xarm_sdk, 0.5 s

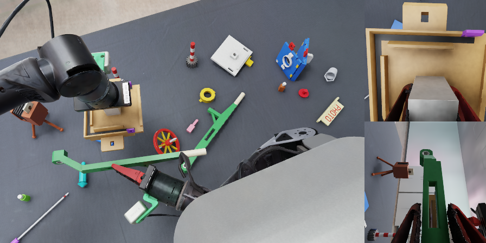R 346 145 228, 71 70 0, 0 1 100, 24. L 477 118 269, 25 -7 -97, -28 -96 0, 32. Camera 169 79 783, 37 -16 -91, -40 -92 0
right.set_servo_cartesian([346.0, 145.4, 227.7, 90.3, 0.3, 134.5])
right.set_gripper_position(211)
left.set_servo_cartesian([477.1, 118.0, 268.6, -179.8, -15.2, -16.2])
left.set_gripper_position(285)

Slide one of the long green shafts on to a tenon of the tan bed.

right.set_servo_cartesian([363.6, 142.6, 234.8, 89.3, 0.9, 134.9])
right.set_gripper_position(0)
left.set_servo_cartesian([477.9, 122.8, 270.3, -179.9, -14.7, -14.8])
left.set_gripper_position(0)
